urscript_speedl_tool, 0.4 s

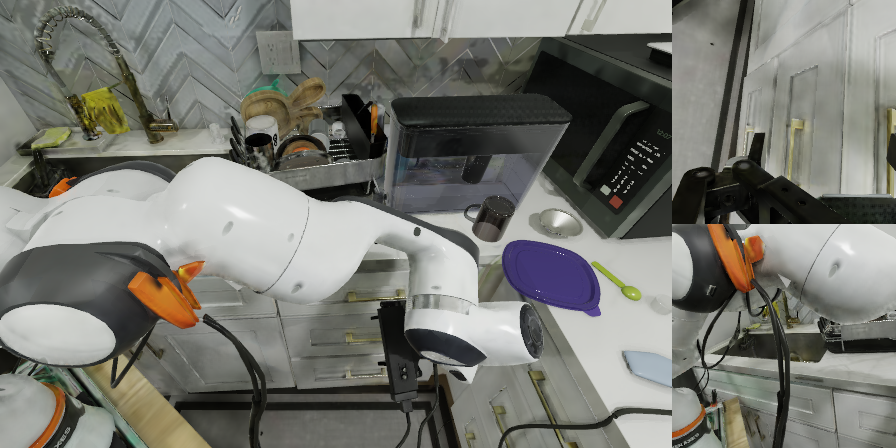R 90 662 316, -48 81 33, -13 -44 89, 88. Camera 566, 0 70 71, 100 0 0

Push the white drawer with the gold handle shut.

halt
